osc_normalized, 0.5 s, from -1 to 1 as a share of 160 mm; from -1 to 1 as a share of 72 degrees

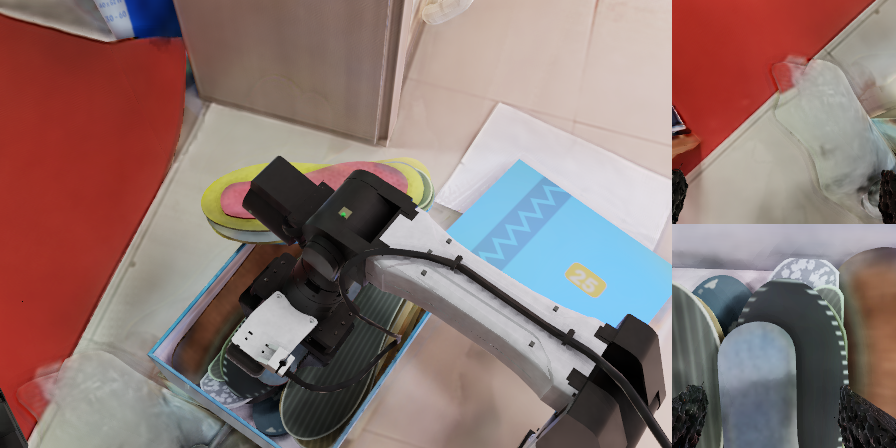R 265 -25 197, -3 44 -90, 87 46 20, 67. L 280 282 300, 47 2 -88, 4 -100 0, 94. Camera 29 26 918, 42 -21 -88, -44 -90 1

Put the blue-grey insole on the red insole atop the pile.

[0.002, 0.003, -0.040, -0.006, 0.012, 0.004, -0.44, 0.000, 0.000, 0.000, 0.000, 0.000, 0.000, -1.00]
